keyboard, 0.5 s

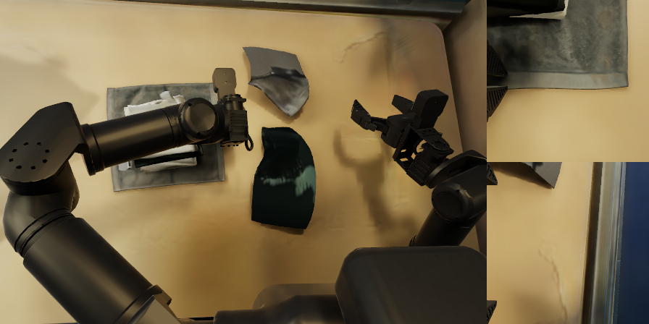R 417 713 327, -14 61 78, 99 1 17, 107. L 19 825 263, -15 98 15, 98 14 11, 11. Camera 846, 11 97 20, 99 -11 0

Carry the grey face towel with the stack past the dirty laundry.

R> a58 r14 s12 k9 q1 j3 x27 L> d1 r42 z18
